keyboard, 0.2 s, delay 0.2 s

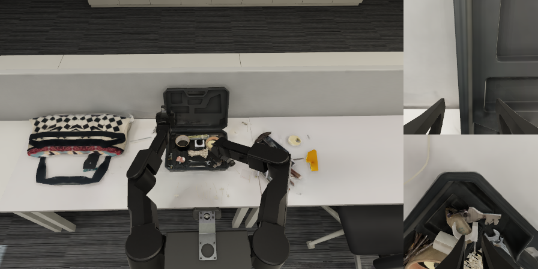R 100 1243 650, 0 100 3, -73 2 -68, 18. L -199 1150 910, -1 30 95, 100 0 1, 54. Camera 1306, 0 84 55, 100 -1 0

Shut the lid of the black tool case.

R> d1 r35 w2 i3 e9 j5 z17 L> d1 x43
